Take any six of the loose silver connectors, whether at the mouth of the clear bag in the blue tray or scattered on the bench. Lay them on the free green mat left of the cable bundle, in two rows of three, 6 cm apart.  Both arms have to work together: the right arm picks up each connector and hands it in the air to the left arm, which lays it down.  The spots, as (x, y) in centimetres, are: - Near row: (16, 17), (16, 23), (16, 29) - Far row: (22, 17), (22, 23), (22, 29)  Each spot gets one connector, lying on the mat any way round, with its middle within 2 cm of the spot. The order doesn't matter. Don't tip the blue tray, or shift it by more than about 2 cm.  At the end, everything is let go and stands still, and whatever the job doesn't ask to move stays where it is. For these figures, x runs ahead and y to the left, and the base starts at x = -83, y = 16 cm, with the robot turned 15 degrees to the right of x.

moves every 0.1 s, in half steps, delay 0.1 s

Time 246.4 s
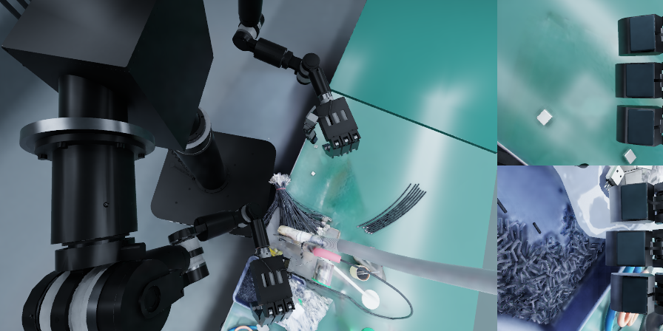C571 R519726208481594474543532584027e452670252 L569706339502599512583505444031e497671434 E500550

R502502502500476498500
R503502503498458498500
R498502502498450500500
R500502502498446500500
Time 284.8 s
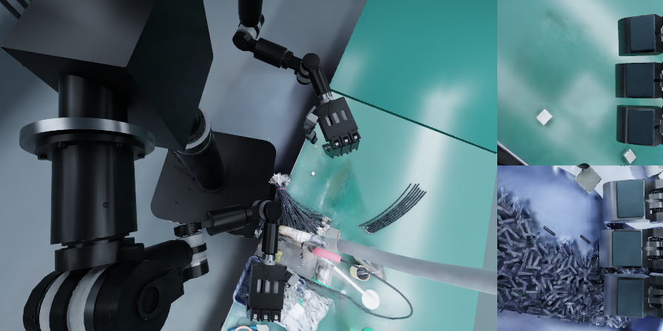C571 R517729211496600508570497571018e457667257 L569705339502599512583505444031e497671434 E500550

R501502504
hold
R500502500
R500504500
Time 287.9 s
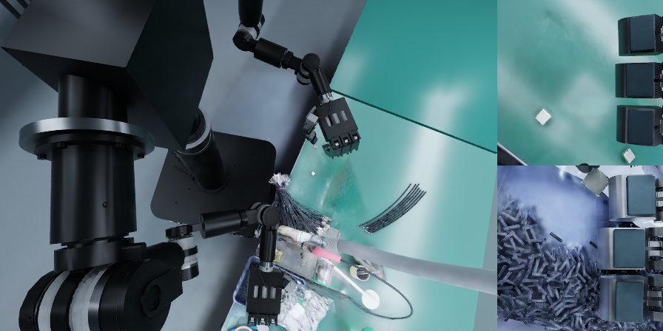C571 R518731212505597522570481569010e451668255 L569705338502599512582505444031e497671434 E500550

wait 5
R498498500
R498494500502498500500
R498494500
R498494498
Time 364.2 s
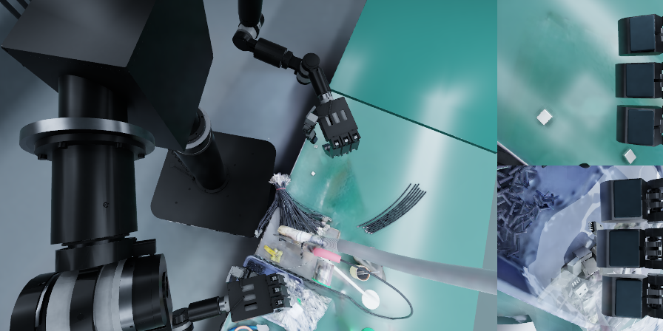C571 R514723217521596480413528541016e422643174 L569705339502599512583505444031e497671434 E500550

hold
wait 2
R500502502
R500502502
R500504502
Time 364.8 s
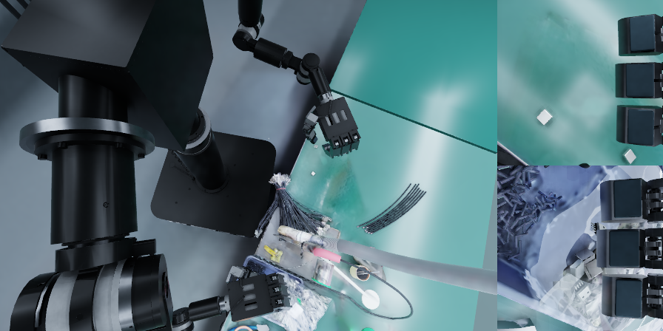C571 R514724217521596480413528541016e423644175 L569705339502599512583505444031e497671434 E500550

R501504504
R500504502
R500506500
R500506500
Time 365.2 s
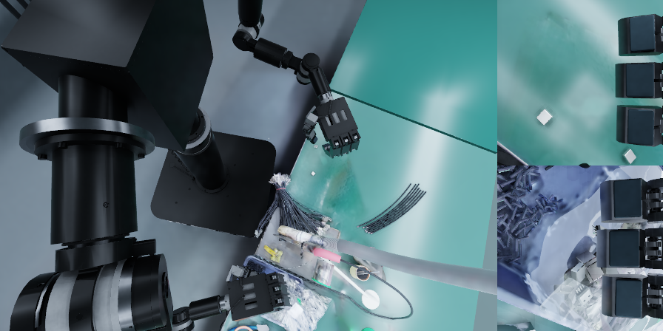C571 R514725217521596480413528541016e423644175 L569705339502599512583505444031e497671434 E500550

R500504502
R500502500
R500502500
R500504500
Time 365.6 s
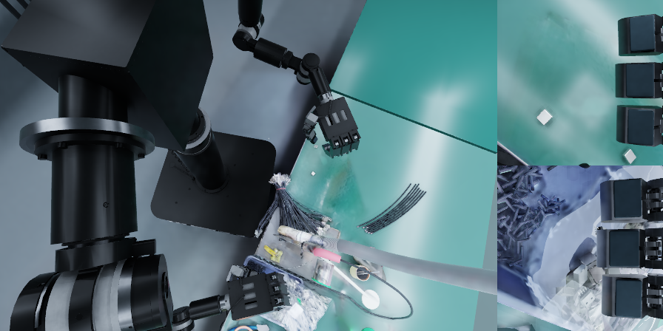C571 R514726217521596480413528541016e423645176 L569705339502599512583505444031e497671434 E500550

hold
R500502500
R500504500
hold
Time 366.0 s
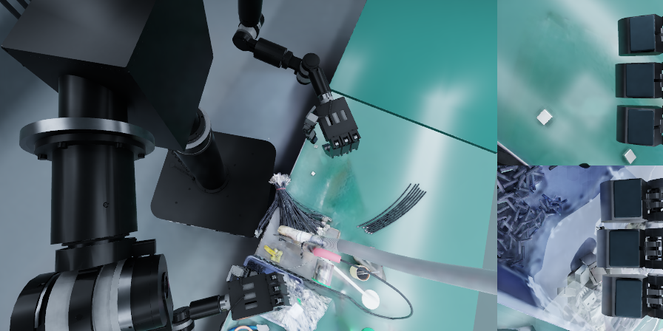C571 R514726217521596480413528541016e423645176 L569705339502599512583505444031e497671434 E500550

R500504500
hold
R500502500
R498504500
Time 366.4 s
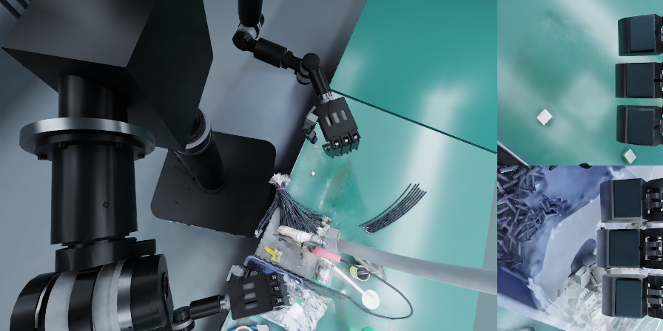C571 R514726217522596480413528541016e423646176 L569705339502599512583505444031e497671434 E500550

hold
R500500500
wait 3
R504500499
R506500499
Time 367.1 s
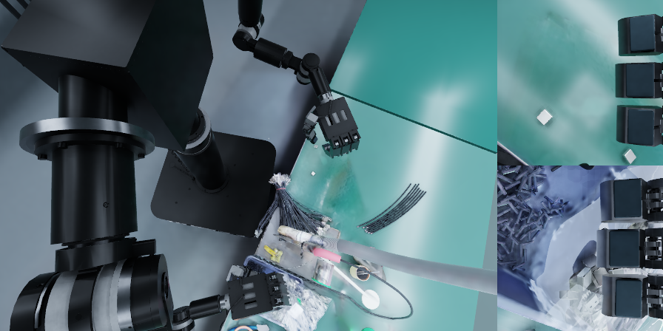C571 R514727218521596481413528541016e423646177 L569705339502599512583505444031e497671434 E500550

R510500498
R512500498
R512500498
R514500499
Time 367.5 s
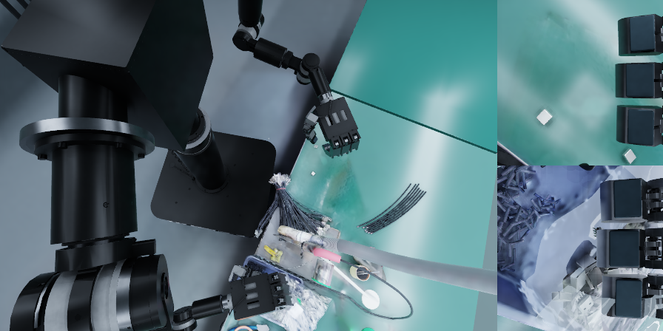C571 R516727218521596481413527541016e424646177 L569705339502599512583505444031e497671434 E500550

R515500503
R513500505
R507500503
R507498503
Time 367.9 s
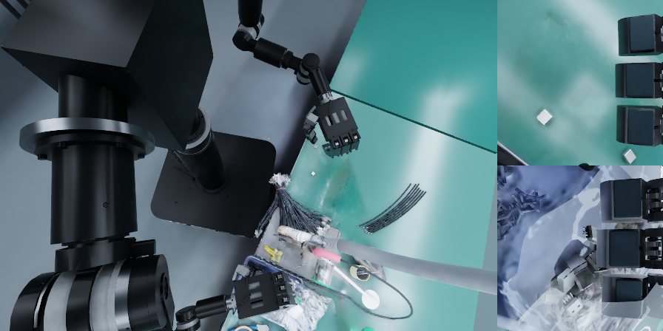C571 R518727218521596481413527541016e425647177 L569705339502599512583505444031e497671434 E500550

R511498506
R509500504
R505500505
R506500507
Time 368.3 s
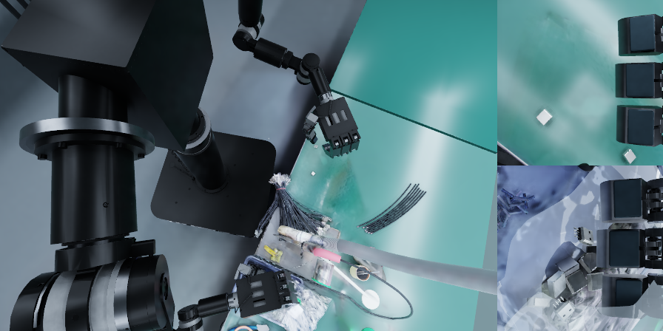C571 R520727219521596481413527541016e426648177 L569705339502599512583505444031e497671434 E500550

R506500507
R505500503
R503500503
R503500505
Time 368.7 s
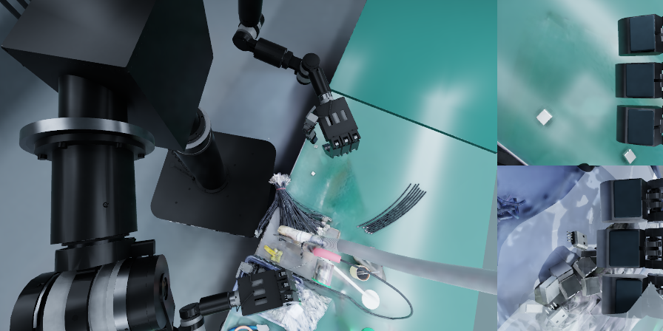C571 R521727220521596481413527541016e426648178 L569705339502599512583505444031e497671434 E500550

R503500505
R503500505
R501500504
R501500504
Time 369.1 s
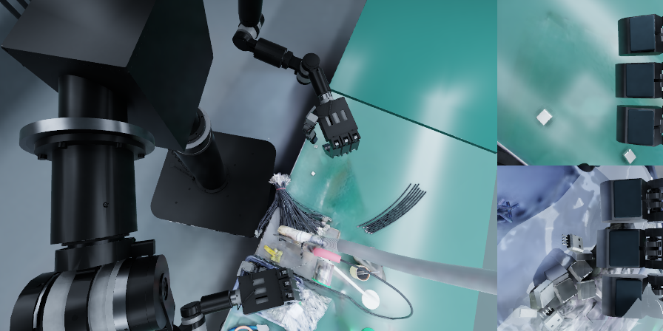C571 R522727221521596481413528541016e426649178 L569705339502599512583505444031e497671434 E500550

R503500503
R503500503
R501498506
R501498506
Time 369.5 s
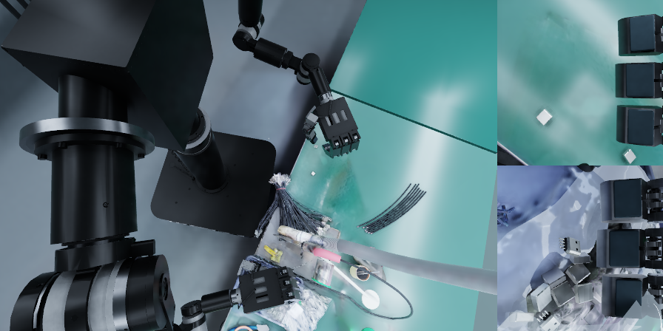C571 R522727221521596480413528541016e426649178 L569705339502599512583505444031e497671434 E500550

R503500503
R503500503
R503500503
hold
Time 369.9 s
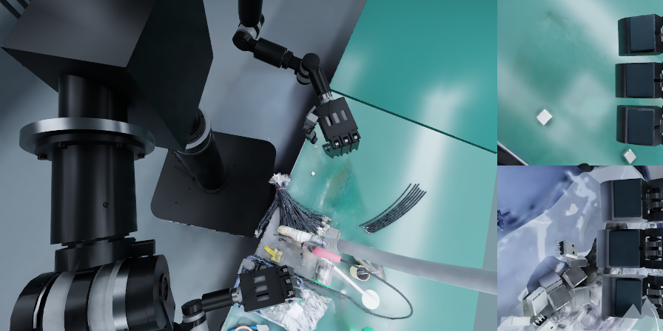C571 R523727222521596480413528541016e426649179 L569705339502599512583505444031e497671434 E500550

R501500504
hold
hold
hold
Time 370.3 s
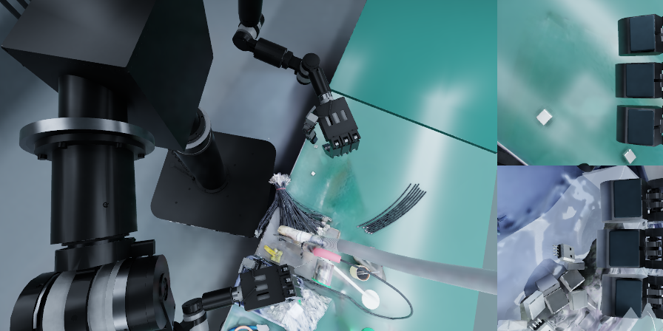C571 R523727223521596480413528541016e426650179 L569705339502599512583505444031e497671434 E500550

hold
hold
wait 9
R500496500
R500490500
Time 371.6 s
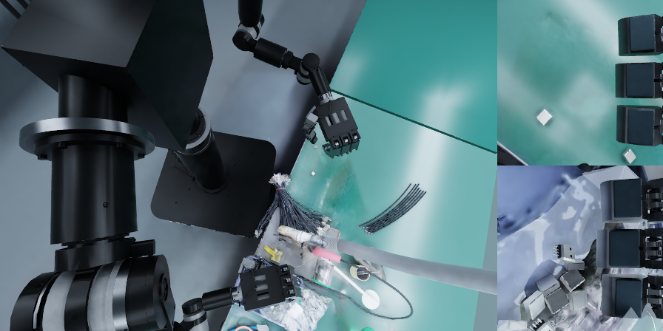C571 R523727223521596480413528541016e426649179 L569705339502599512583505444031e497671434 E500550

R497490497498500502500
R494494491497500507500
R491498488498502509500
R490500484497504507500
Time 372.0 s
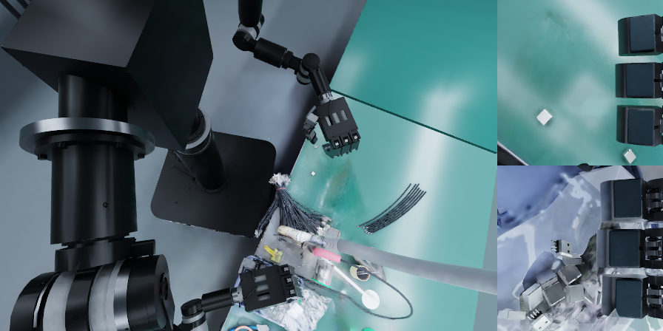C571 R522725222518596479412525541016e426647177 L569705339502599512583505444031e497671434 E500550

R491502486497502507500
R491504488497502507500
R494508491
R497510497
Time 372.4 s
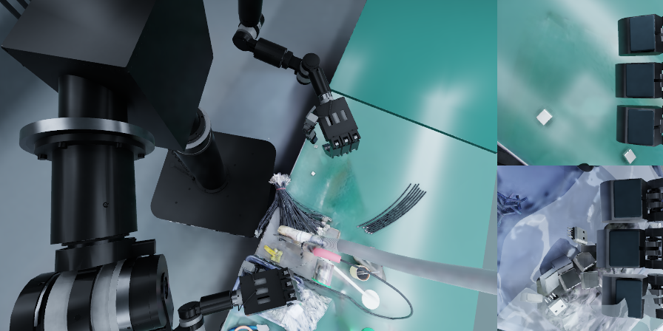C571 R521726219513596477412522542016e425645175 L569705339502599512583505444031e497671434 E500550

R500508498
R500506500
hold
hold
